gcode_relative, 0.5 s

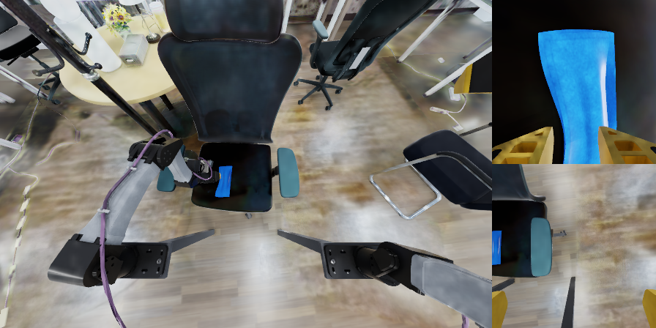R 270 -356 713, 45 0 -89, -2 -100 -2, 93. L 348 176 39, 31 -58 -75, -8 -81 59, 27. Camera 97 0 848, 38 0 -93, 0 -100 0

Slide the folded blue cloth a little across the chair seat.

T2 G91 G1 X1.8 Y42.6 Z45.0 A18.3 B-1.4 C-0.2 S39.8
